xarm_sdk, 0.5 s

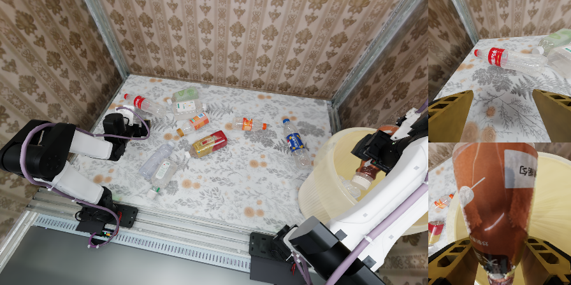R 202 -441 321, 39 -16 -91, -48 -88 -5, 51. L 377 348 73, 88 19 -43, 17 -98 -10, 94. Camera -92 -100 751, 53 10 -84, 19 -98 0
right.set_servo_cartesian([202.1, -440.6, 320.8, -176.9, -24.5, -29.9])
right.set_gripper_position(464)
left.set_servo_cartesian([376.7, 347.6, 73.2, -166.8, -64.1, -2.3])
left.set_gripper_position(850)

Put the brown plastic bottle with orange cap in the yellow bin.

right.set_servo_cartesian([200.5, -453.8, 236.9, -176.8, -16.6, -32.9])
right.set_gripper_position(97)
